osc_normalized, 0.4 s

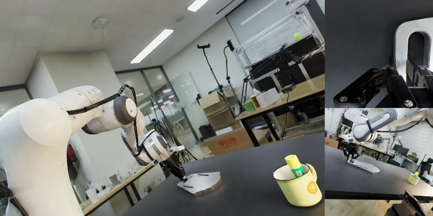R 686 368 18, 20 -6 -98, -27 -96 0, 19. Camera -60 -474 378, 71 70 6, 65 -62 -44

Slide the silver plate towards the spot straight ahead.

[0.002, -0.002, 0.013, 0.000, 0.000, 0.000, 0.99]
